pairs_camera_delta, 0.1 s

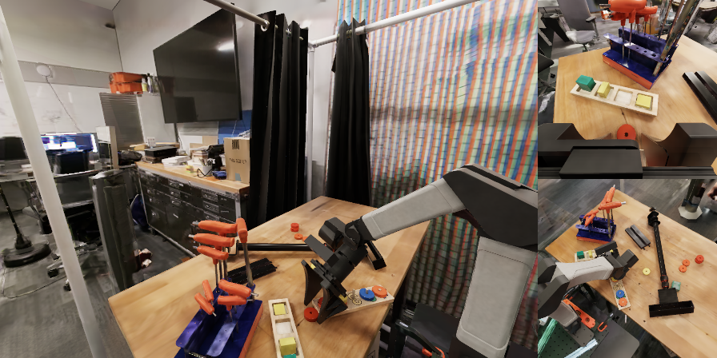R 115 329 546, -73 67 -15, -39 -22 90, 56. Camera 470, -2 -97 -24

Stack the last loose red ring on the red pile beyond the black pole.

grip=-34
